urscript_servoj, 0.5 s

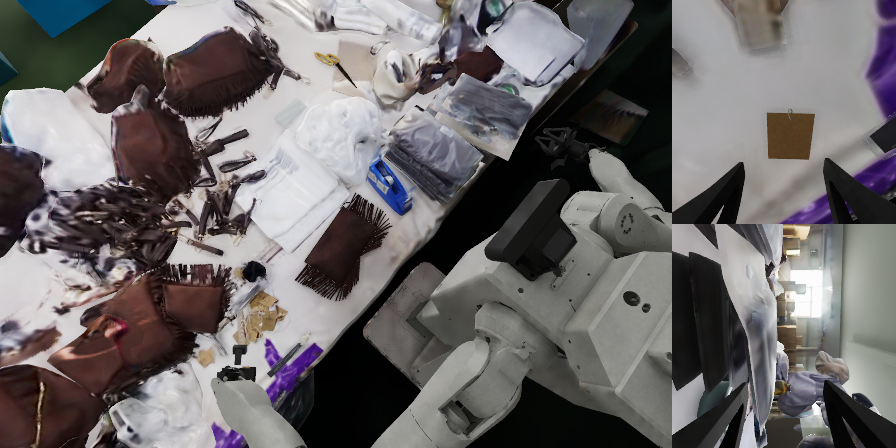R joints 53 -29 -42 78 76 52 -54, 168 -690 176, 97 24 0, 0 -1 100, 59. L joints 8 74 -40 -75 12 30 50, 415 652 42, 0 2 -100, -76 -65 -1, 59. Camera 260 341 1421, 19 -21 -96, -75 -66 -1
servoj([0.9256, -0.5138, -0.7274, 1.3570, 1.3219, 0.9008, -0.9389]) # right
rq_move(89) # right
servoj([0.1422, 1.2943, -0.7019, -1.3058, 0.2060, 0.5185, 0.8701]) # left
rq_move(87) # left

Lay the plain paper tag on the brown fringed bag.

rq_move(84) # right
servoj([0.1418, 1.2770, -0.7057, -1.3005, 0.2102, 0.5059, 0.8631]) # left
rq_move(84) # left
